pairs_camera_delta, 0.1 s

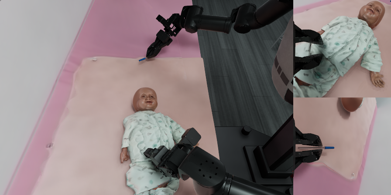R 10 -242 1239, -65 72 24, -51 -66 55, 8. L 15 239 826, -31 24 92, 66 75 3, 28. Camera 855, -1 -64 -77

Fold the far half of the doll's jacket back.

R: position x=+0 y=+0 z=+0 rotation rx=+0.0 ry=+0.0 rz=+0.0 grip=-8 | L: position x=+0 y=-10 z=-8 rotation rx=+4.4 ry=-2.3 rz=+1.1 grip=+1
